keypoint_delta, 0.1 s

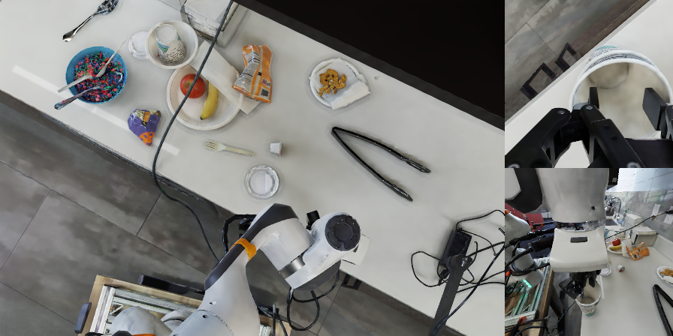R 173 1256 64, 0 100 0, -36 0 93, 47. Camera 1392, 1 98 20, 100 -1 0

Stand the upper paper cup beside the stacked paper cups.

R504510503501499498501500498
